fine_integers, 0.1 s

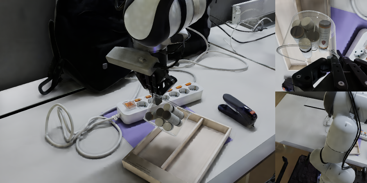R 474 -48 122, -8 -10 -99, 98 18 -10, 6. Camera 20 359 544, 67 -50 -55, -60 -80 0
47449,-4794,12234,20044,24079,-2008,605

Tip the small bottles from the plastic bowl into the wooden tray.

47768,-4546,12981,20214,23826,-1723,2
